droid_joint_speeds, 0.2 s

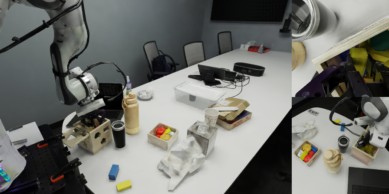R joints 1 33 11 -139 -88 161 21, 406 126 107, 17 -18 -97, -95 25 -21, 27. Camera 116 -632 675, 57 69 -45, 76 -65 -2

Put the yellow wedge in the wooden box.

[0.00, -0.01, 0.00, -0.01, -0.01, 0.00, 0.04, 0.95]
